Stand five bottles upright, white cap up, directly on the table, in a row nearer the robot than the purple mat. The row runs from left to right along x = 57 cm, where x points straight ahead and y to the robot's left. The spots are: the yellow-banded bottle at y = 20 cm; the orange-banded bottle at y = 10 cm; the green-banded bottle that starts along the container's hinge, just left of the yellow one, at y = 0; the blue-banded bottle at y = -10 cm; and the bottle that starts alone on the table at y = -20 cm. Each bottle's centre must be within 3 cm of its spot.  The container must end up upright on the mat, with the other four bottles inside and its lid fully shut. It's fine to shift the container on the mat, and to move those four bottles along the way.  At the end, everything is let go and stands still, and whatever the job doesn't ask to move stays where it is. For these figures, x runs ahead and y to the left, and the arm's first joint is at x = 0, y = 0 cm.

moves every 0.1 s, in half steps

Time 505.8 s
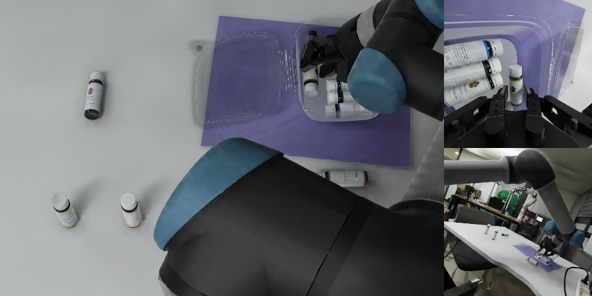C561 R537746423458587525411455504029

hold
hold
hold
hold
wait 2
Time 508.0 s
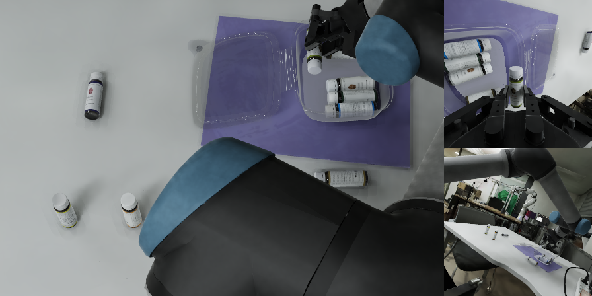C561 R536730423457587524411455505022

R501480502
R501484502
R501488502
R501492502
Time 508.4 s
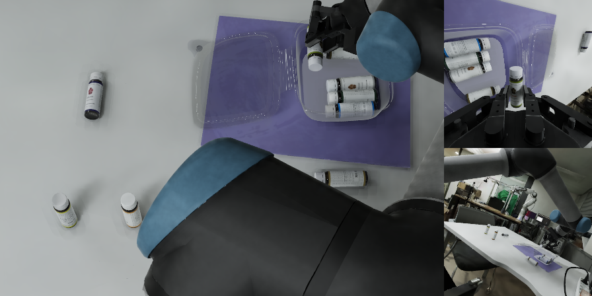C561 R536728423457587525411455504022

R501496502
hold
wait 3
R496502493497502503490
R492500488491504505490
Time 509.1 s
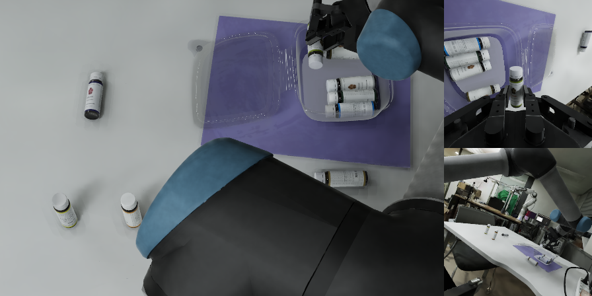C561 R536727423457587525411455505022

R481492470481508512490
R472486454471514517490
R455476432457522525490
R443468412447530532490
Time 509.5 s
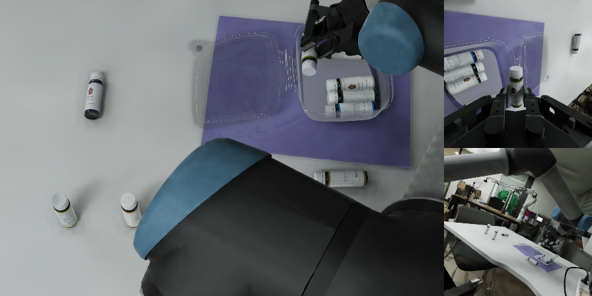C561 R533726418453586518415450514022

R433462397438536537490
R425458386431538541490
R421460379425540545490
R418464376424542545490
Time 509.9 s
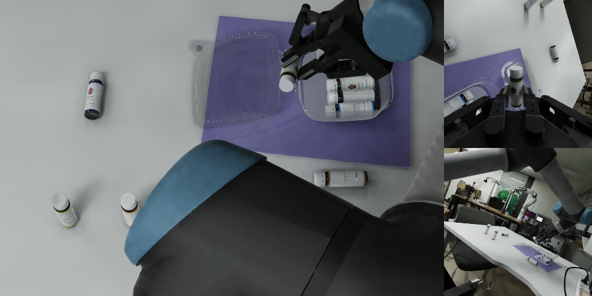C561 R526722407442581505425445537022

R417472372422542548490
R417480372422544548490
R417492372420544548490
R417500372420544546490
